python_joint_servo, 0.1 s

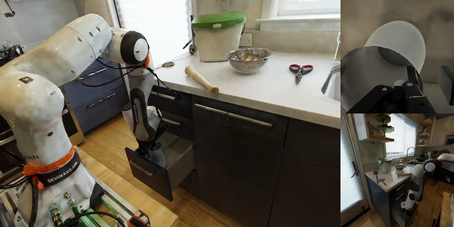R joints 6 70 7 -103 -109 171 25, 450 183 -398, 17 0 -99, -99 0 -17, 30. Camera -84 -563 374, 61 61 -51, 65 -75 -13
arm.servo_j([0.097, 1.221, 0.129, -1.792, -1.895, 2.989, 0.437])
arm.gripper.move(0.030)

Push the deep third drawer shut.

arm.servo_j([0.095, 1.215, 0.131, -1.788, -1.889, 2.992, 0.438])
